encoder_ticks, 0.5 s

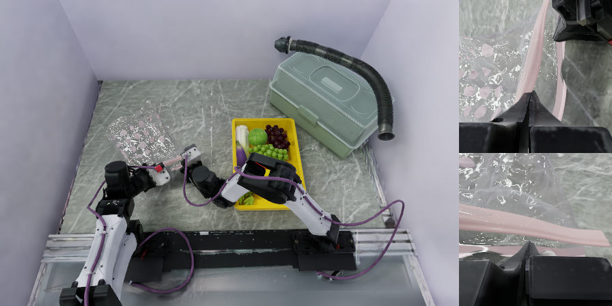R joints 66 134 63 59 29 7, 297 171 22, 79 59 -17, 59 -80 -3, 0. L joints 3 31 11 -11 34 58, 238 246 96, 74 -52 -42, -66 -48 -58, 2. Camera -206 22 942, 51 -2 -86, -2 -100 1
2803,3573,2768,2722,2375,2127,0,2087,2403,2176,1927,2435,2706,2

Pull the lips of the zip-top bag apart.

2795,3595,2772,2699,2360,2123,0,2033,2345,2200,1878,2379,2695,0
